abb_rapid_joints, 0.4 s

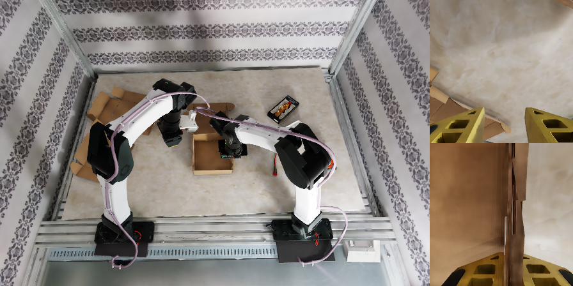R joints 40 109 72 -46 3 38, 279 -74 33, 12 3 -99, 4 -100 -3, 5. L joints -29 113 100 -86 -10 32, 301 155 135, -4 24 -97, -90 -43 -7, 30. Camera -169 -28 936, 49 2 -87, -1 -100 -2
T_ROB_R: MoveAbsJ [39.7,109.2,71.8,-46.3,2.9,37.9], vmax, fine, tool0;
T_ROB_R: g_MoveTo 5.3;
T_ROB_L: MoveAbsJ [-28.5,112.7,99.8,-86.2,-9.7,32.3], vmax, fine, tool0;
T_ROB_L: g_MoveTo 29.7;

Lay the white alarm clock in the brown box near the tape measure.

T_ROB_R: MoveAbsJ [40.2,109.8,70.2,-45.1,4.6,40.5], vmax, fine, tool0;
T_ROB_R: g_MoveTo 0.0;
T_ROB_L: MoveAbsJ [-23.4,111.1,98.4,-78.1,-6.2,16.2], vmax, fine, tool0;
T_ROB_L: g_MoveTo 30.0;
